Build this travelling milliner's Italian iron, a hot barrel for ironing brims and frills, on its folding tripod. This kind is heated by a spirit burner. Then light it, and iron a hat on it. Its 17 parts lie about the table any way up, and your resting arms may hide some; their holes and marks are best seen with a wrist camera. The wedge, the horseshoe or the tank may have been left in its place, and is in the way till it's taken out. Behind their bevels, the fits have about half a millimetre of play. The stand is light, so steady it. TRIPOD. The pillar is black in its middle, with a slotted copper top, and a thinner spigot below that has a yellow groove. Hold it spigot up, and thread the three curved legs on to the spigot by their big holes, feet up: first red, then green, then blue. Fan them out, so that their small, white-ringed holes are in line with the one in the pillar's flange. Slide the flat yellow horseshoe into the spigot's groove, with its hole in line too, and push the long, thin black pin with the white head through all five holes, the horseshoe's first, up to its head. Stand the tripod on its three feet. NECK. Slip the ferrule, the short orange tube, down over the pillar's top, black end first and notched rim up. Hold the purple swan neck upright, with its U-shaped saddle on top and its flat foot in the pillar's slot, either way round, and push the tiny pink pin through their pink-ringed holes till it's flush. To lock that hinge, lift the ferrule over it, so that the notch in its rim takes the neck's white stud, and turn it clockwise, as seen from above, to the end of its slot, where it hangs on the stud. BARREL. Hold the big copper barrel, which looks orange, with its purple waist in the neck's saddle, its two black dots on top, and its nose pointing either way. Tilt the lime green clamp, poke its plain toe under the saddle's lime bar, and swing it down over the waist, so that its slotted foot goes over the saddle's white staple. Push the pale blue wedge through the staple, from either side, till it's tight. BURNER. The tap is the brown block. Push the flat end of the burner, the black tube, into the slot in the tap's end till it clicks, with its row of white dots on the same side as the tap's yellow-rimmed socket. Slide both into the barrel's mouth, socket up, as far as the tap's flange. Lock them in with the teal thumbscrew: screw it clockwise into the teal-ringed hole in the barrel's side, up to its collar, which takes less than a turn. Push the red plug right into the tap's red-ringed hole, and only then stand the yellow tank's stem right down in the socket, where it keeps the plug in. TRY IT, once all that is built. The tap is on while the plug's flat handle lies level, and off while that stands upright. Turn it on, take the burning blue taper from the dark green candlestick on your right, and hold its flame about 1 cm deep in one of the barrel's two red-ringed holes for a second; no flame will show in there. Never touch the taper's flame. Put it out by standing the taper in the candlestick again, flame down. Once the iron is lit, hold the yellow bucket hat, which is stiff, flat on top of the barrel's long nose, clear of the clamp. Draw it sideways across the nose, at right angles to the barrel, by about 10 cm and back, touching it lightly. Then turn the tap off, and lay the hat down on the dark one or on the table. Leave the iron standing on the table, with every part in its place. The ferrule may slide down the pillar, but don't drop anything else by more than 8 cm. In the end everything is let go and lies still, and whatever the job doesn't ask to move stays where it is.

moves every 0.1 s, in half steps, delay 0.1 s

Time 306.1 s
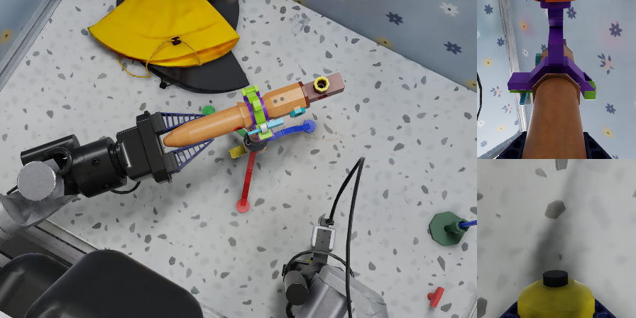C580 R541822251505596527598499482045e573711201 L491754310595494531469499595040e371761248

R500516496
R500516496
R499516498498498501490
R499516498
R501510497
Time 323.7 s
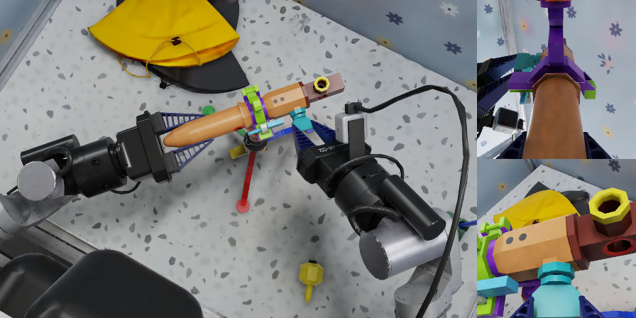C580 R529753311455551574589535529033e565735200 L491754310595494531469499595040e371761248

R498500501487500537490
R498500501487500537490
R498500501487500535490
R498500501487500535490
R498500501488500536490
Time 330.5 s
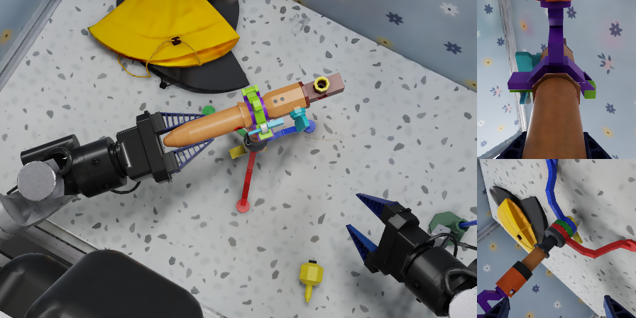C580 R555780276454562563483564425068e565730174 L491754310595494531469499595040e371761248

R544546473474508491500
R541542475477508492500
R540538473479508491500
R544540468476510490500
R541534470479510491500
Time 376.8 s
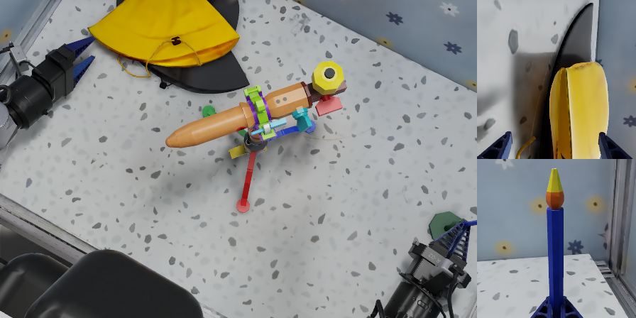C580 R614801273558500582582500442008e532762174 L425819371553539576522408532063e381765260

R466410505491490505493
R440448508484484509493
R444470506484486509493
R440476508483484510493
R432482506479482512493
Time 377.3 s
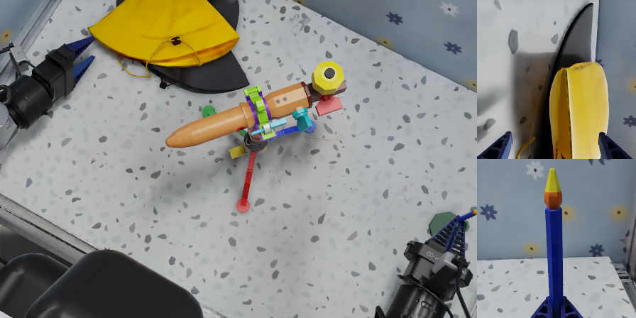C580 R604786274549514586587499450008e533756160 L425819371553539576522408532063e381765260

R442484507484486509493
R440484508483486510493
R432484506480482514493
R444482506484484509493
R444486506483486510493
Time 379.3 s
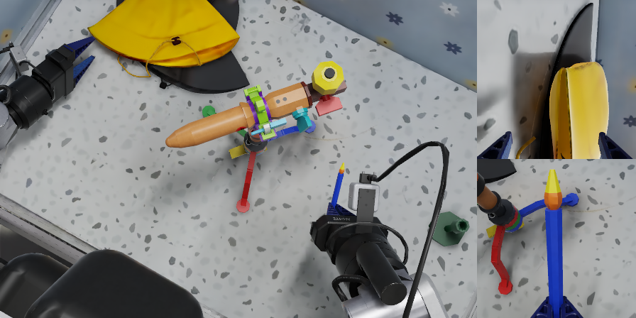C580 R543771279485577562598520499008e570716177 L425819371553539576522408532063e381765260

R437484506479484512493
R446482510484486509493
R448482509484486509493
R437482506480482514493
R448482509485486511493
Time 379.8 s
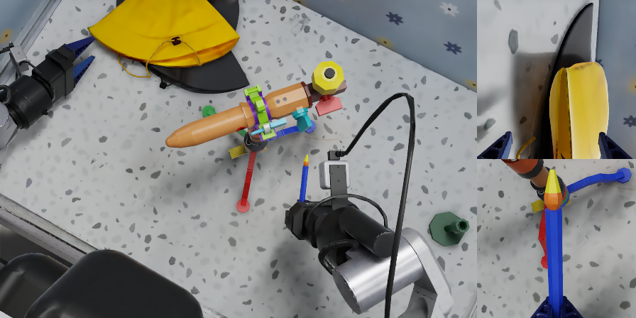C580 R526767280467585542594532509008e571718195 L425819371553539576522408532063e381765260

R448484509484486509493
R443484505481484511493
R447484507484486509493
R473492506491494505493
R477494504493494504493
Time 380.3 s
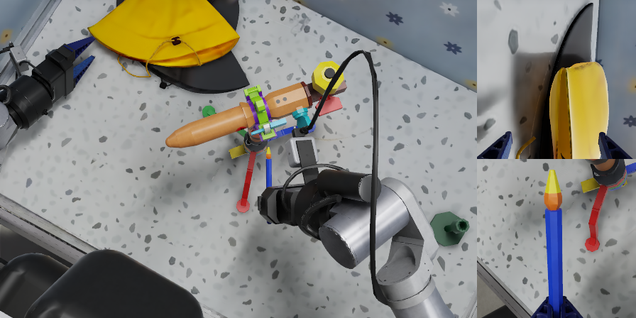C580 R514764282457586528590540514008e569720210 L425819371553539576522408532063e381765260

R473492501491492505493
R471490502491492505493
R479494503493494504493
R483496503495496503493
R487496501495496503493e499488514
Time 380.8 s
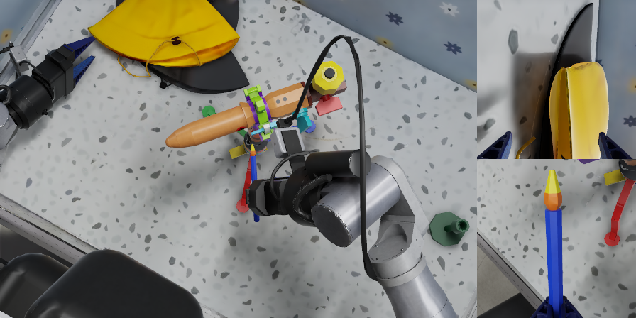C580 R508762282453586519588545516008e567719218 L425819371553539576522408532063e381765260

R486496499495496503493e498486513
R488496502
R485496502497496502493
R489496501
R496498500
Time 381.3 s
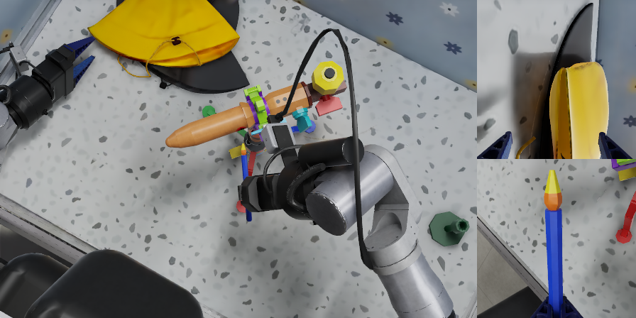C580 R505762282451586515587547517008e566718221 L425819371553539576522408532063e381765260

hold
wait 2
R497496511
R496494521
R498496517
R499498514
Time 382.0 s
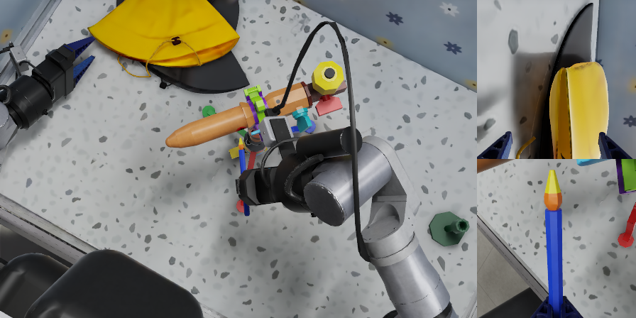C580 R504761285450586514586547517008e565717224 L425819371553539576522408532063e381765260

R500498516
R500496516e498482513
R500498509e501480506
R503498510
R500498512
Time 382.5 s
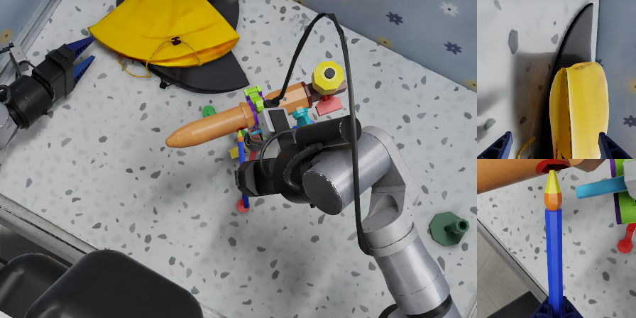C580 R504760288451586514587547517008e564715226 L425819371553539576522408532063e381765260

R499496514
R500498512
R499500507
hold
hold
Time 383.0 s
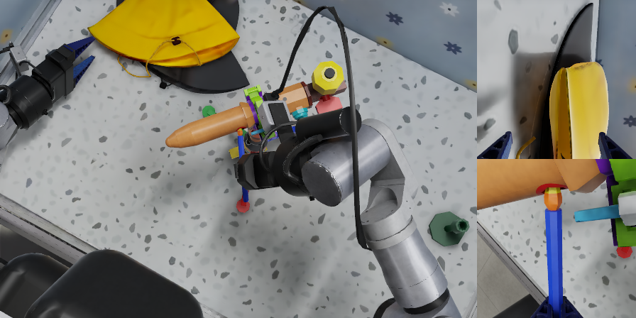C580 R504760290450586514586547517008e563715227 L425819371553539576522408532063e381765260

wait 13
R503504473498498501493
R505508444497498504493
R529512442498494497493
R549512452499490489493
R540506468498492492493
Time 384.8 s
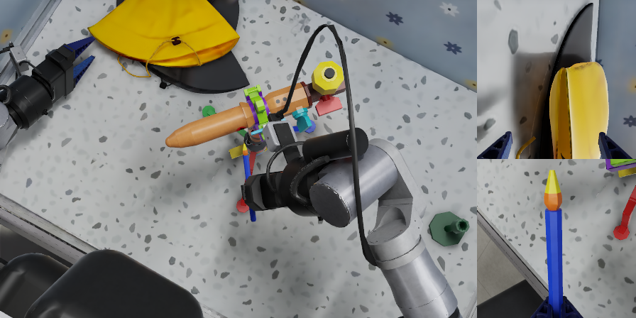C580 R508762281452587511587546520008e566714221 L425819371553539576522408532063e381765260

R546506476498490488493
R561506477497486483493e511466487
R571506479498486480493e512460484
R571506479498486480493
R568506478498486480493
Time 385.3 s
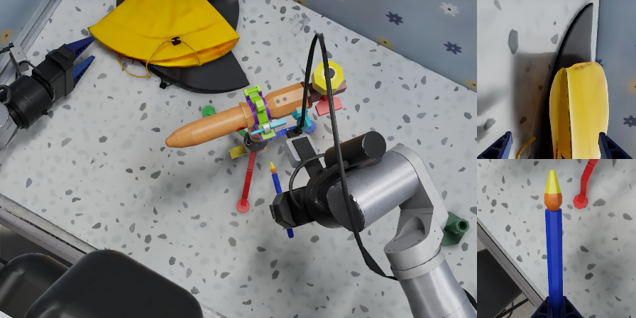C580 R523763274463593504589534531008e569708217 L425819371553539576522408532063e381765260

R566506479498486480493
R568506478498486480493e507464484
R569508480497486479493e507458484
R563506481496486481493
R561506482496484481493
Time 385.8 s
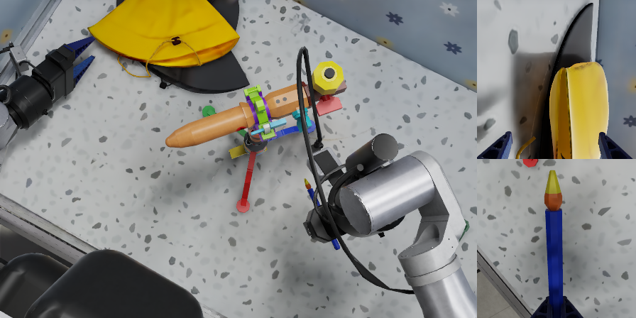C580 R542765268482598498588517545008e571701213 L425819371553539576522408532063e381765260

R567508481499484478493
R553506484499488482493e503470485
R554506481496486481493e502468487
R566506483497482474493
R547506485497486483493
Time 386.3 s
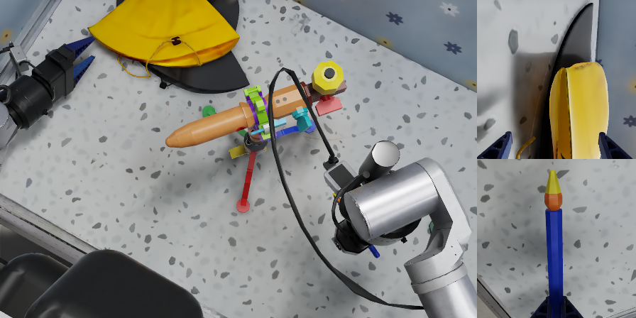C580 R557767265501600495583502556008e571696210 L425819371553539576522408532063e381765260

R545506486497484483493
R563510485497480474493
R539508487497488483493e500478491
R538508486497488483493e499476489
R560506489497480474493
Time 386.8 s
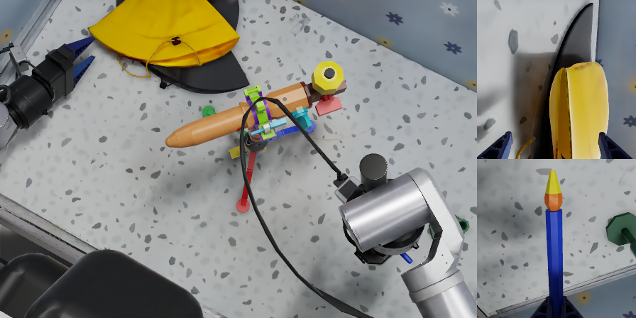C580 R571769261522597495572488568008e572694207 L425819371553539576522408532063e381765260

R561510486496476472493
R558510488496476472493
R554514486496478472493
R552514487496478472493
R550514488496476472493
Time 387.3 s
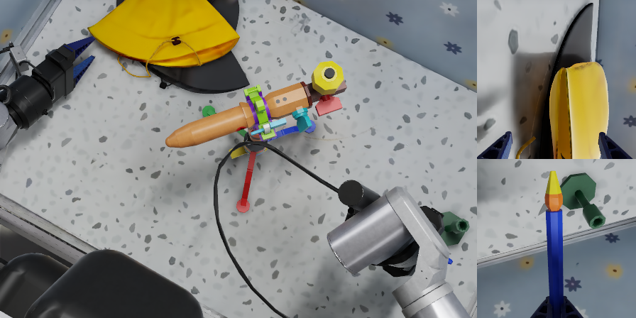C580 R586770259546589499552474581008e572693204 L425819371553539576522408532063e381765260

R548514491497476474493e502496487
R543514492495478475493e501498493
R544510493495478471493
R539514496496476472493
R536518494494478473493
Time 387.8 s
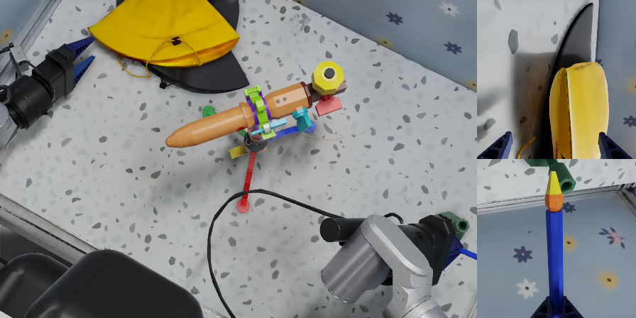C580 R599772259567573509525466591008e573694202 L425819371553539576522408532063e381765260

R535516496494478473493
R533516497494478473493
R530516499494478473493
R527518499494478473493
R525518500494478473493
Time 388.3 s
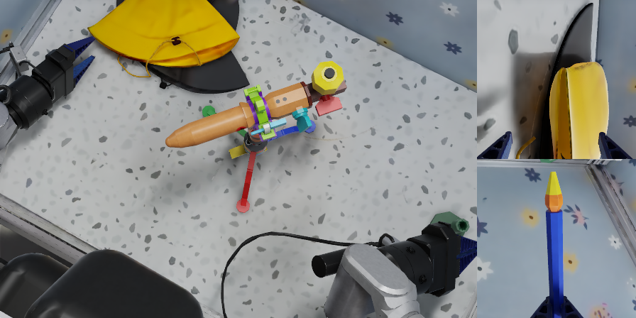C580 R609775261582551525492466594008e573701200 L425819371553539576522408532063e381765260

R524518502494478473493
R520516507496478472493
R517516506496478472493e498550480
R514516508494478473493e495556475
R511518508494480473493
